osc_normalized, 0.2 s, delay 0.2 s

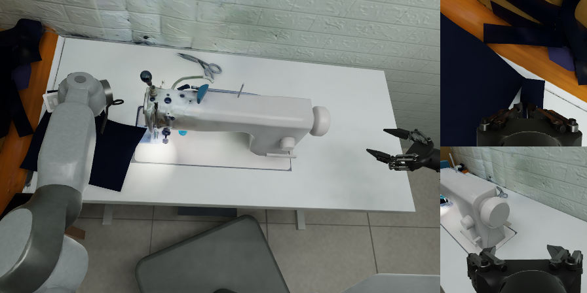R 291 -453 198, 75 31 -59, 36 -93 -4, 89. L 755 266 23, 51 27 -82, 85 -5 52, 9. Camera 211 144 865, 28 -27 -92, -39 -91 15

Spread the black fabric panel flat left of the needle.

[0.000, 0.000, 0.000, 0.000, 0.000, 0.000, -1.00, -0.002, 0.004, -0.011, -0.014, 0.000, 0.005, 1.00]
